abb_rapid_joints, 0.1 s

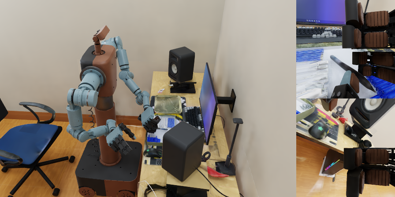R joints 87 -92 33 70 -96 -131 -38, 270 -425 140, 76 1 -65, 0 100 0, 145, tips -79 -43 124, -126 -204 92, -101 -217 86, -14 -82 62, 5 -92 53. L joints -110 -124 -87 29 -69 -44 -5, 399 -166 55, 71 19 -68, 36 -93 11, 6, tips -68 86 95, -69 108 105, -40 98 89, -12 82 59, 8 92 54. Camera 495 -1561 1272, -9 82 -56, 99 10 0
T_ROB_R: MoveAbsJ [87.0,-92.5,32.8,69.6,-95.8,-130.8,-38.1], vmax, fine, tool0;
T_ROB_R: g_MoveTo 144.7;
T_ROB_R: Set_thumb [-78.6,-42.7,123.6];
T_ROB_R: Set_index [-125.6,-204.0,91.5];
T_ROB_R: Set_middle [-100.6,-217.2,86.0];
T_ROB_R: Set_ring [-14.1,-81.6,61.7];
T_ROB_R: Set_little [5.4,-91.9,52.7];
T_ROB_L: MoveAbsJ [-109.9,-124.2,-86.5,28.6,-69.1,-43.9,-4.5], vmax, fine, tool0;
T_ROB_L: g_MoveTo 5.5;
T_ROB_L: Set_thumb [-67.9,85.5,95.4];
T_ROB_L: Set_index [-69.5,108.1,104.6];
T_ROB_L: Set_middle [-40.2,98.0,89.0];
T_ROB_L: Set_ring [-12.0,81.6,59.2];
T_ROB_L: Set_little [8.2,92.1,53.6];

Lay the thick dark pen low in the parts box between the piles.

T_ROB_L: MoveAbsJ [-110.0,-124.2,-86.8,28.6,-69.4,-43.8,-4.1], vmax, fine, tool0;
T_ROB_L: g_MoveTo 2.3;
T_ROB_L: Set_thumb [-68.3,85.0,96.1];
T_ROB_L: Set_index [-69.4,108.0,104.5];
T_ROB_L: Set_ring [-12.0,81.7,59.5];
T_ROB_L: Set_little [8.2,91.8,52.9];
